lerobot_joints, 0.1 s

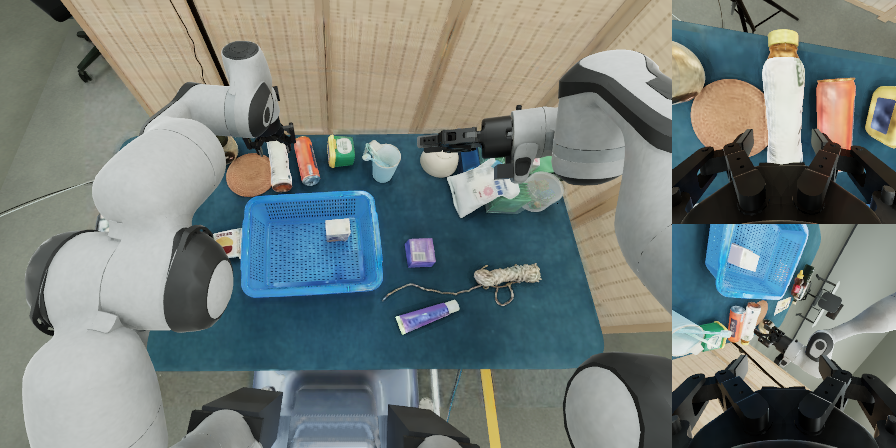R joints -10 23 0 -101 68 96 72, 639 -134 320, 5 93 -36, -46 34 82, 85. L joints -1 48 0 -75 0 123 -61, 744 240 99, -1 0 -100, 26 -97 0, 68. Camera 244 1 858, 36 5 -93, 10 -99 -1
{"right_j1.pos": -10.1, "right_j2.pos": 23.0, "right_j3.pos": 0.1, "right_j4.pos": -100.7, "right_j5.pos": 68.3, "right_j6.pos": 95.9, "right_j7.pos": 72.5, "right_grip.pos": 100, "left_j1.pos": -0.7, "left_j2.pos": 48.0, "left_j3.pos": -0.1, "left_j4.pos": -75.0, "left_j5.pos": 0.0, "left_j6.pos": 122.6, "left_j7.pos": -60.5, "left_grip.pos": 80}

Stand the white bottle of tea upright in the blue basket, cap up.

{"right_j1.pos": -9.8, "right_j2.pos": 22.2, "right_j3.pos": 0.4, "right_j4.pos": -101.6, "right_j5.pos": 69.9, "right_j6.pos": 96.9, "right_j7.pos": 74.1, "right_grip.pos": 100, "left_j1.pos": -0.7, "left_j2.pos": 48.8, "left_j3.pos": -0.1, "left_j4.pos": -74.6, "left_j5.pos": 0.0, "left_j6.pos": 123.3, "left_j7.pos": -60.6, "left_grip.pos": 80}
